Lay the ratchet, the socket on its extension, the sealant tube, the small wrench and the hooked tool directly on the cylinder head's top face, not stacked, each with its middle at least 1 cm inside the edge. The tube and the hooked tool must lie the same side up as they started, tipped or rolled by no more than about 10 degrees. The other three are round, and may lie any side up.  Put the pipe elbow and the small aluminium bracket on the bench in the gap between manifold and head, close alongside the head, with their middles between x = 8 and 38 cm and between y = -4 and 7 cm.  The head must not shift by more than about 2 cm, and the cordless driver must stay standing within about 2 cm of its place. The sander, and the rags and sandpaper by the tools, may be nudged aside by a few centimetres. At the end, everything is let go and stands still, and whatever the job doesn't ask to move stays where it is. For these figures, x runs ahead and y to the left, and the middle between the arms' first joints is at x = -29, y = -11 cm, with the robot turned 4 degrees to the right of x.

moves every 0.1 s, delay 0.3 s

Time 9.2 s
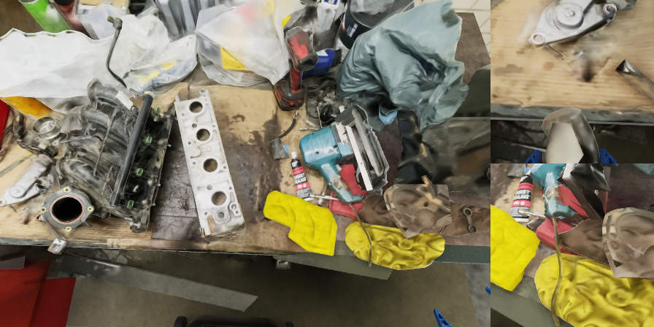C569 R594628239472557578594499534101e599627136 L340642252498579561600500503032e381583159

L518502511503505497490e499502500
L537504523506510495490e497503502
L556506532508514492490e496504505
L573505535509517489490e494505507
L585502534511519486490e493506508
L594498531512519484490e493507508
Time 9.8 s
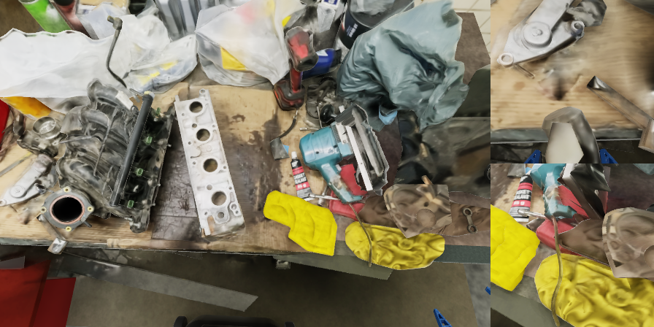C569 R594628239472557578594499534101e599627136 L354643259511574567599493491032e380584159

L597495524511517483490e493507509
L598492516510516482490e493507509
L595490508508514482490e493507510
L589489501506511482490e494507510
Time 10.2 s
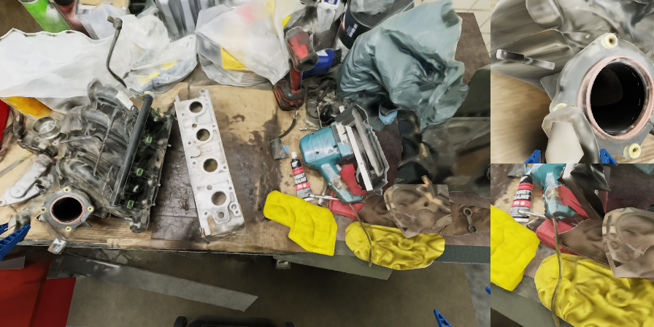C569 R594628239472557578594499534101e599627136 L391642272543556571590477463032e378586163

L582490494504510483490e494506510
L574492488501508485490e495506510
L563494485499506487490e495505509
L553496483498506489490e496505508
